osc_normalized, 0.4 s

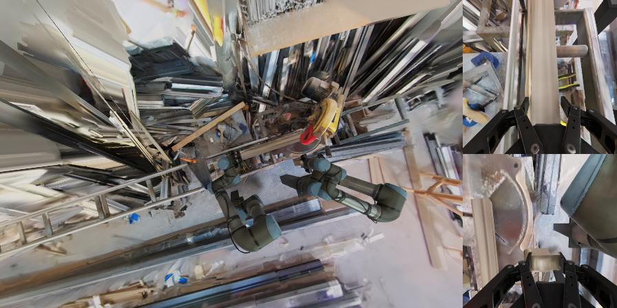R 216 -284 205, -1 -5 -100, -100 1 1, 58. L 409 185 121, 1 -34 -94, -100 -1 0, 71. Camera 402 226 1525, 4 -1 -100, -31 -95 0

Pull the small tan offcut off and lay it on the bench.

[-0.051, 0.618, 0.038, -0.084, -0.013, 0.008, 0.61, 0.000, 0.241, 0.285, -0.153, -0.002, -0.009, -0.64]
